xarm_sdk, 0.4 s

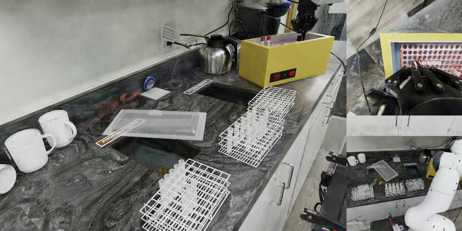R 527 -467 156, 0 0 -100, 37 93 0, 12. Camera 105 671 414, 66 -57 -49, -68 -73 -7
arm.set_servo_cartesian([526.6, -467.3, 156.1, 179.9, -0.1, 158.3])
arm.set_gripper_position(111)

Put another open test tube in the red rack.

arm.set_servo_cartesian([527.5, -468.1, 156.6, 180.0, 0.0, 158.3])
arm.set_gripper_position(26)
